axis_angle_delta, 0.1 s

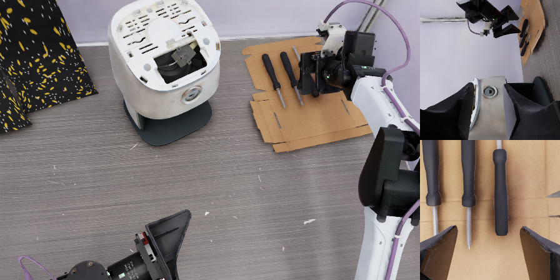R 603 -337 59, 69 15 -71, 20 -98 -2, 72. L 195 -6 203, 46 -89 -3, -1 3 -100, 35. Camera -2 2 866, 47 -7 -88, -3 -100 7

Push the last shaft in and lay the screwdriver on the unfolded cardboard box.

right position: 0.2 2.4 5.8; rotation: 0.09 -0.99 0.12 8.4; gripper: 8.0
left position: 0.0 0.0 0.0; gripper: 3.6
